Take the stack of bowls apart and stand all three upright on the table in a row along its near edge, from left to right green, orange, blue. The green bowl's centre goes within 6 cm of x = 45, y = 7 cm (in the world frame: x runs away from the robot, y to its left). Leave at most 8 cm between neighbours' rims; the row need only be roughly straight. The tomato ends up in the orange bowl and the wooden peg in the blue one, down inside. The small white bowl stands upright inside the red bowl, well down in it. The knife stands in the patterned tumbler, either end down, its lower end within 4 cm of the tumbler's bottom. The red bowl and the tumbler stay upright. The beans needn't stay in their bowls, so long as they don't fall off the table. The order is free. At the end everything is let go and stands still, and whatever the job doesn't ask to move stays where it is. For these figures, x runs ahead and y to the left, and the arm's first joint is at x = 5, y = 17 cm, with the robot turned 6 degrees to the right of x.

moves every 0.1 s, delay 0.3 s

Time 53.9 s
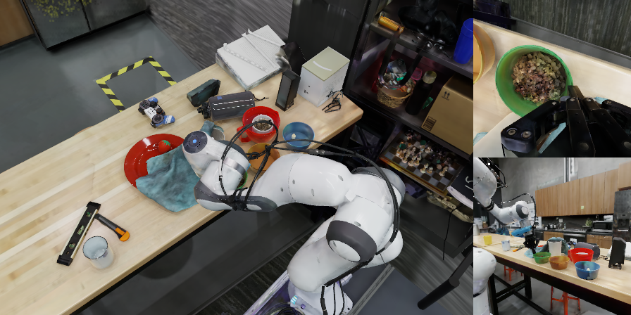C556 R487803425515597519441524423017e570700347

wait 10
R499491499
R499482499
R487474500499501500500
R476469501498503501500
R464474501497504501540
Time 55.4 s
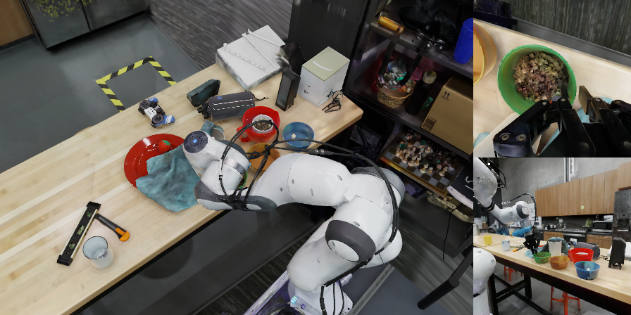C556 R487803425515597520441524423022e570700346

R456482501496506502540
R450493502494507501540
R447500503493508501532
R446503507493509501523
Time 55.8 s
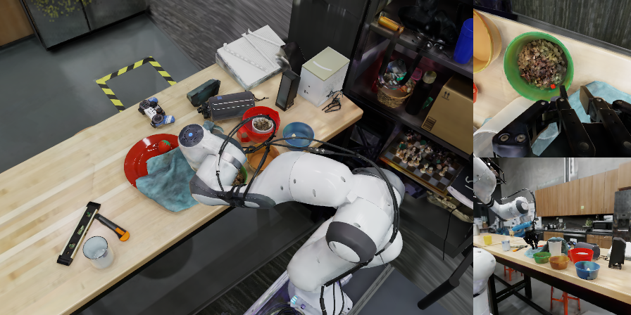C556 R479794427512597521439524424038e567699348

R446504510493509501513
R448503515493509501500
R450502519493509501500
R453502524493510502500
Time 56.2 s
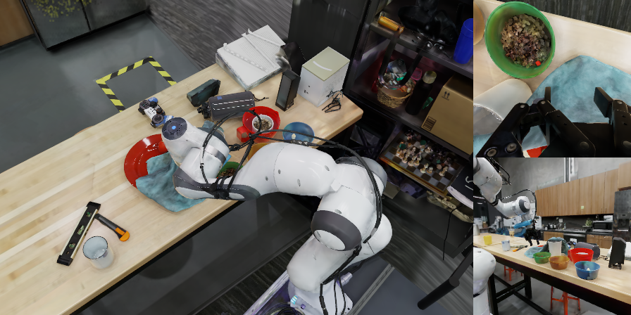C556 R467794428510598518436520426066e559699355

R455502528493510502500
R460502533493510502500
R463502537493510502500
R467502540492510502500
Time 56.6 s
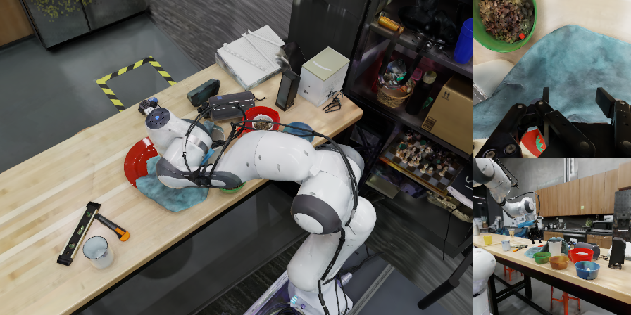C556 R455794434508599514431516430065e550700364

R470502542492510502500
R472502544493510502500
R474502545493509502500
R476502545493509502500
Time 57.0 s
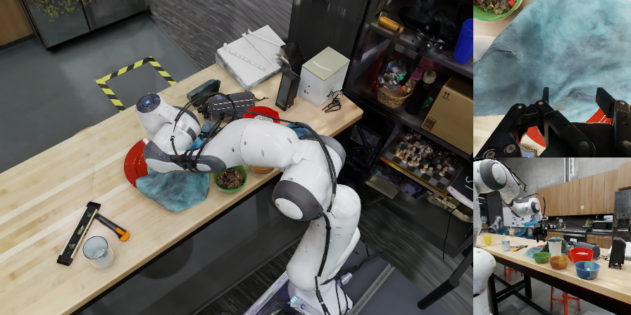C556 R446794445505599510426511434065e541704374

R479503544493508502500
R483503533494507501500
R486503529495506501500
R487502525495505501500
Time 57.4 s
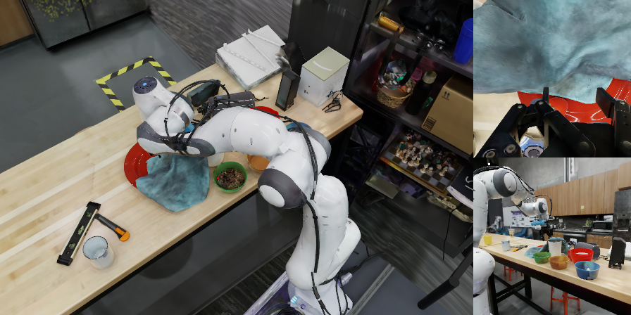C556 R441794458503600507421506439065e535708382

R489501523495504501500
R491501521495504501500
R493501516495503500500
R494502513496502500500
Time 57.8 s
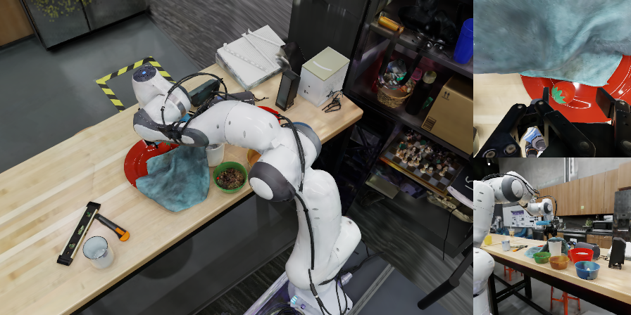C556 R438794466502600505418504442065e531712388

R494502511496502500500
R495502510496502500500
R496502511496502500500
R496502511496502501500
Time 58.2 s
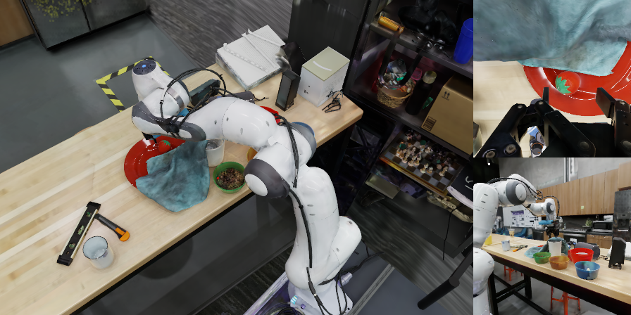C556 R437794470501600504417503444065e528715392

R496502511496502501500
R497502508496501500500
R498502505496501500500
R498502502496500500500
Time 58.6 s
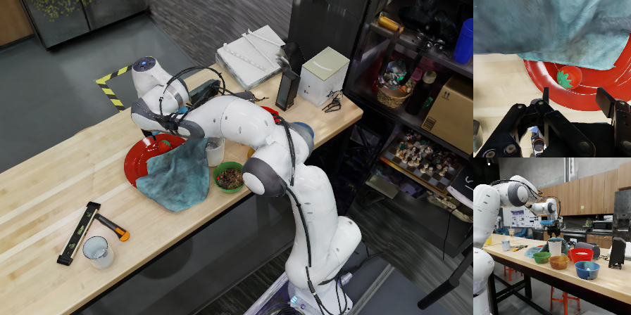C556 R436794473500600503416502445065e527716393

R498502501496500500500
R499502501496500500500
R499502501497500500500
R499503502
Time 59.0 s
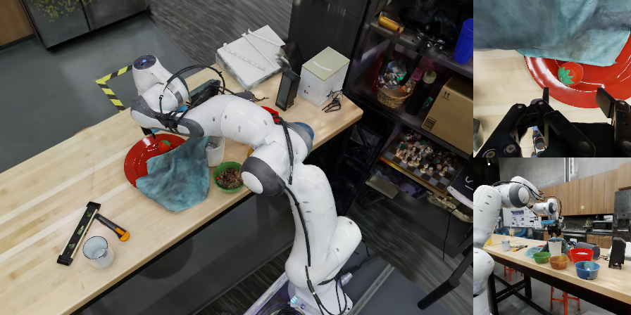C556 R436794474500600503416502446065e527717394

R499502501
hold
hold
hold
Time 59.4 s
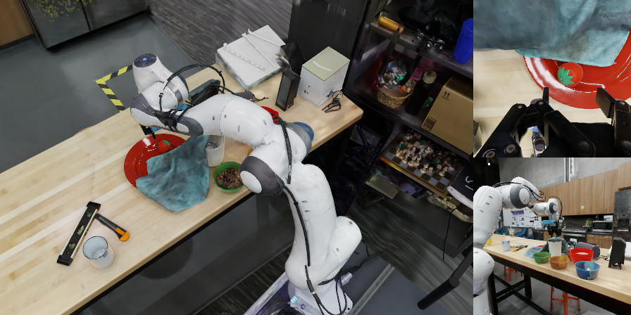C556 R435795474500600500416500446065e526718395

hold
hold
hold
hold
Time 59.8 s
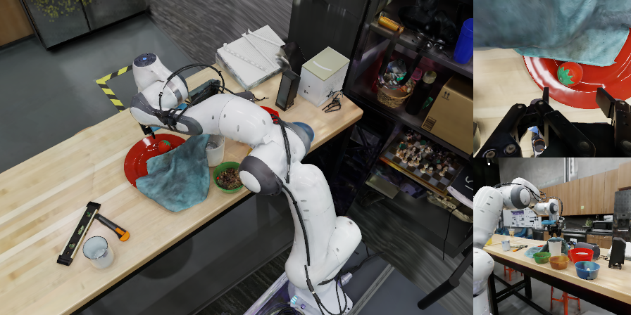C556 R435795474500600500416500446065e526719395

R499501497500504499500
R497502495500508499500
R497514494500509499500
R496526495500509500500
R498539497500507500500
R499547499501505500500
R500545500501504501500
R501539500501503501500
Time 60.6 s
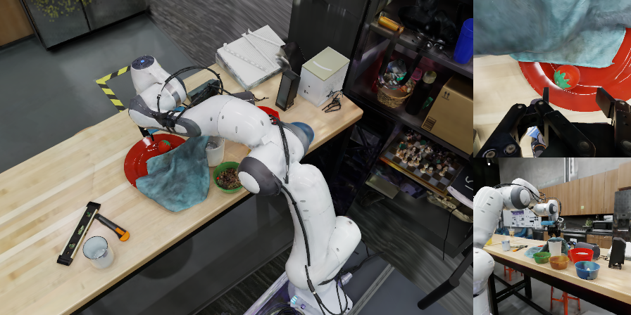C556 R434799472501600499413501450065e525720396

R501524500502503501500
R501512499502503501500
R501504499502503501500
R501501499502503501500
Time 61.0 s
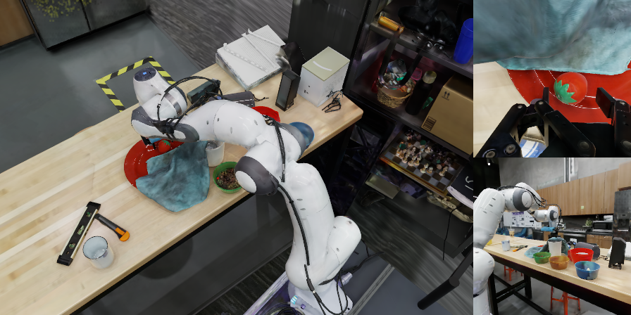C556 R434811473502600498413501451065e523721397

R501501499502503501500
R501501499502503501500
R502501498501502501460
R503501497501501500460
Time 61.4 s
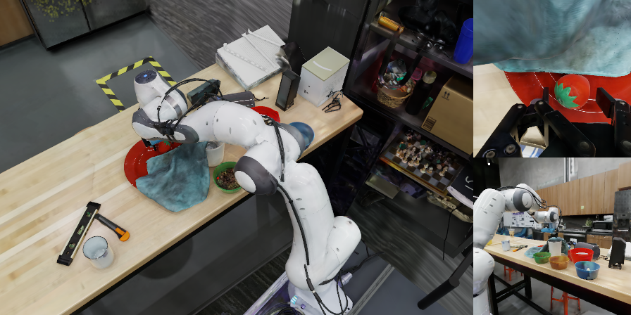C556 R434811473501600499412500452065e523722397

R503499498501501500460
R503498498501500500460
R502500499500500499460
R501500500500500499460
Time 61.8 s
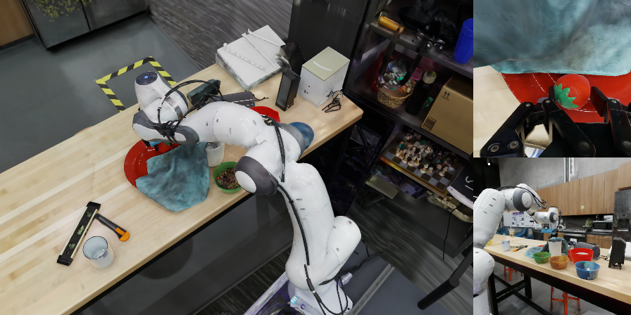C556 R434812473500600500411500454045e523721397

R501500501500500499460
R500500501500500499460
hold
hold
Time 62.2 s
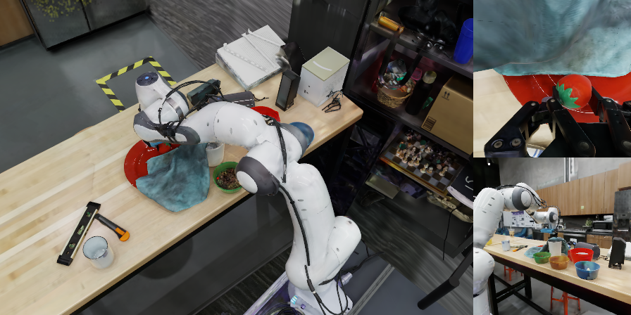C556 R434812472500600500411500454043e524720396

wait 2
R500491501
R500483501
R499463501
R499445501
R498444501
R498451501
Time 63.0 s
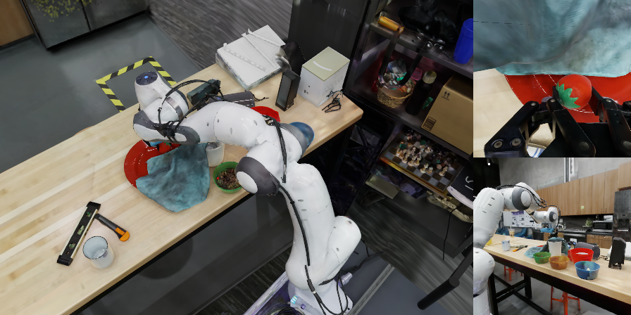C556 R435809472501600500411501454043e524720396

R498471501
R497487501
R496498502
R496501502
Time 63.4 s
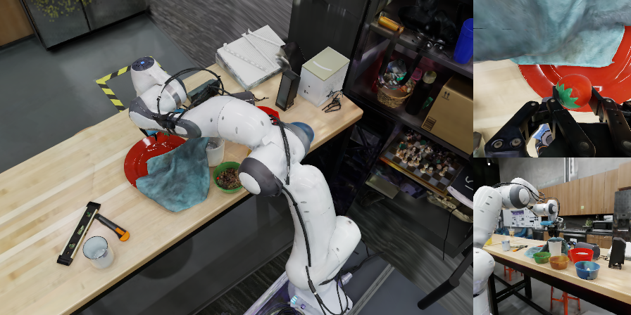C556 R435793472501600501411502454043e525718394

R496501502
R496501502
R496501502
R496501502
R496501502
R497501501
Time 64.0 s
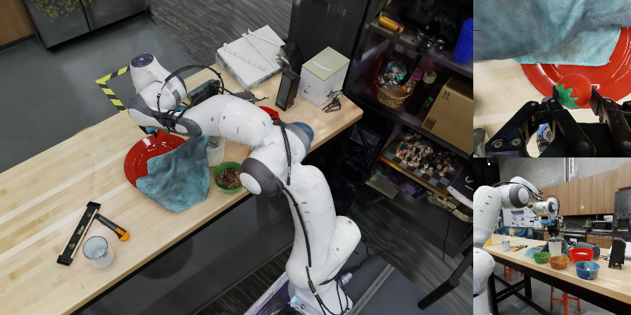C556 R435793472502600500411502454043e525718394

R498500500
hold
hold
hold
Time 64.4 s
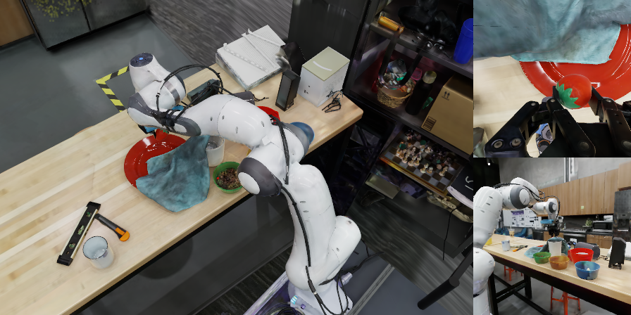C556 R434793473502600500411501454043e525719395

hold
hold
hold
hold
hold
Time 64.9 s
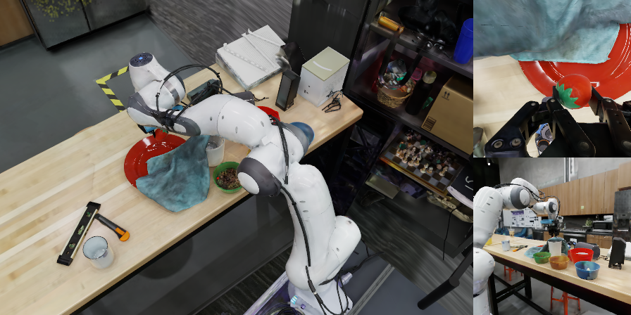C556 R434793473501600500411501454043e525719395

R502491499
R503481499
R513466498
R522454496
R533456494
R541461492
R547474491
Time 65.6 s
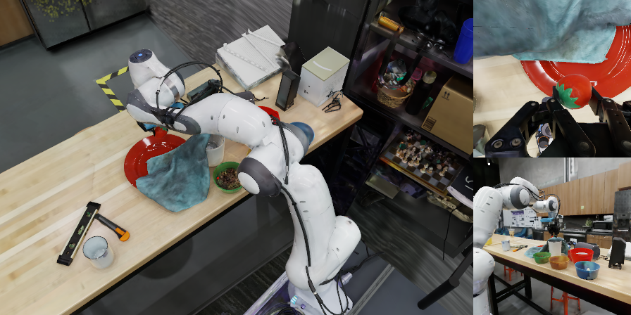C556 R436785472501600499411501454043e527717393

R552486488
R555495486
R557500485
R556502484
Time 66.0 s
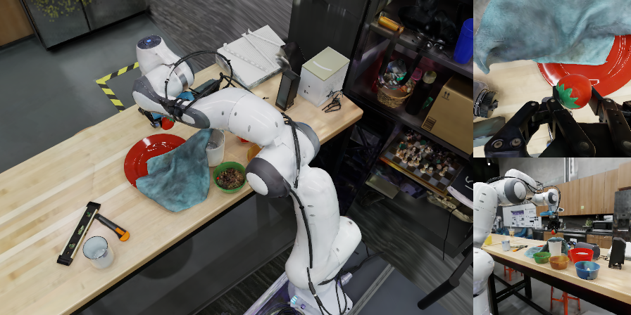C556 R445776472501600500411501454043e532712389

R556503485
R555504485
R555504485502500502490
R554504485502500502490
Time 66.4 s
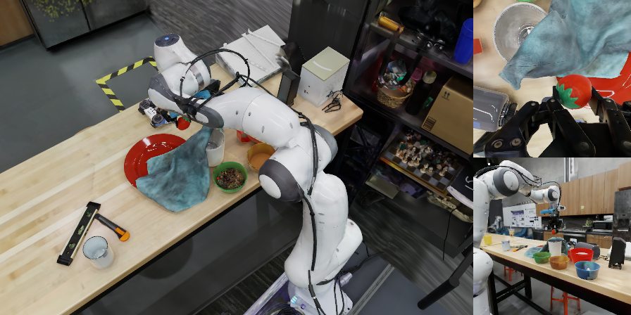C556 R460774469502600498411501454043e540706383

R554505484503500502490
R553505485503500502490
R553505484503500502490
R553505485502500502490
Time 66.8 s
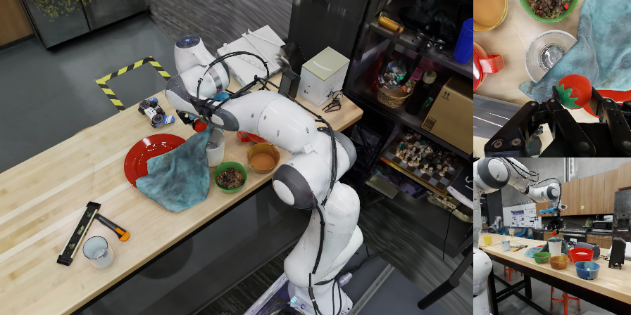C556 R474774466502600498412501453043e548702375

R552505485502500502490
R552505486503500502490
R551505486503500502490
R551506486503500502490
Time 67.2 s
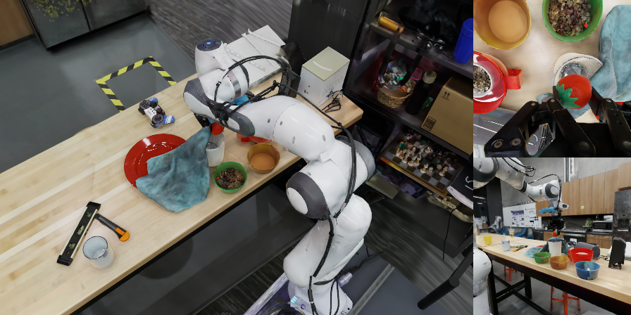C556 R489774463502600497412501453043e556700367

R551507486503500502490
R550511487504500501490
R549515488504500501490
R547523489504500500490
